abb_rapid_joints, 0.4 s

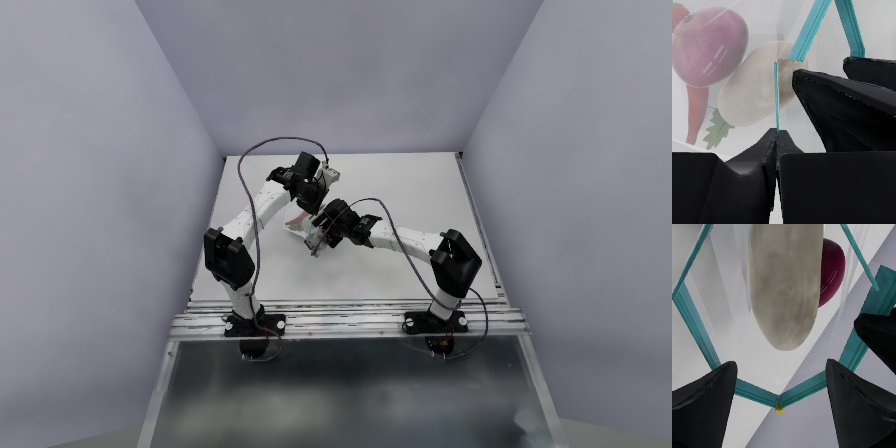R joints 52 100 72 -16 5 -87, 337 42 147, 50 50 -70, 47 53 71, 63. L joints -30 103 98 -59 8 9, 346 92 182, 31 -33 -89, -66 -75 5, 1. Camera -152 13 951, 50 1 -87, -1 -100 -2
T_ROB_R: MoveAbsJ [51.6,99.7,71.6,-16.3,4.9,-87.3], vmax, fine, tool0;
T_ROB_R: g_MoveTo 63.0;
T_ROB_L: MoveAbsJ [-29.6,103.2,98.4,-59.4,7.6,9.4], vmax, fine, tool0;
T_ROB_L: g_MoveTo 1.4;

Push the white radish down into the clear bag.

T_ROB_R: MoveAbsJ [51.5,105.0,69.6,-5.1,4.9,-87.6], vmax, fine, tool0;
T_ROB_R: g_MoveTo 59.5;
T_ROB_L: MoveAbsJ [-29.5,103.3,98.4,-59.4,7.6,9.4], vmax, fine, tool0;
T_ROB_L: g_MoveTo 0.0;
